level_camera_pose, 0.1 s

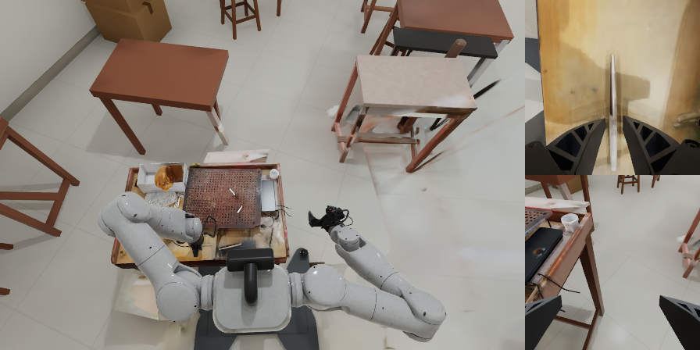R 271 1189 448, -25 59 77, 96 2 29, 89. L -288 1313 326, 0 100 0, -11 0 99, 27. Camera 1334, 1 88 47, 100 -1 0
R568797362475559577596502529089 L428828331500600500489500599027

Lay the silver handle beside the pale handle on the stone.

L428830331500600500489500599028
